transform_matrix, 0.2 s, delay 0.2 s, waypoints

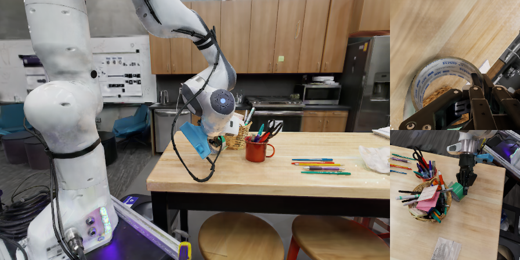R 470 -61 65, 60 57 -57, -2 72 70, 10. Camera -191 -515 323, 76 59 -26, 61 -79 -1
matrix: -0.802 -0.016 0.597 0.470 0.406 0.718 0.565 -0.061 -0.438 0.696 -0.569 0.065; gripper: 0.010

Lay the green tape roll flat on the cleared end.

matrix: -0.869 -0.055 0.491 0.445 0.267 0.784 0.561 -0.051 -0.416 0.619 -0.667 0.094; gripper: 0.000
